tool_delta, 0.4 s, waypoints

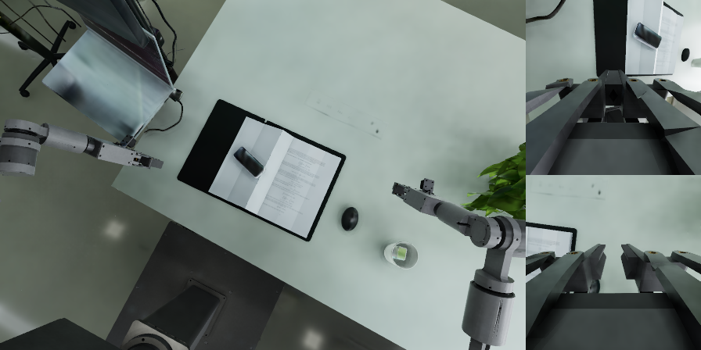R 407 926 131, -1 93 37, 96 11 -27, 23. L -310 912 205, 48 88 -1, 81 -45 -38, 0. Camera 1084, 0 98 18, 100 0 0

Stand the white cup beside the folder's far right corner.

R370584470500499500510 L504499499499502500500
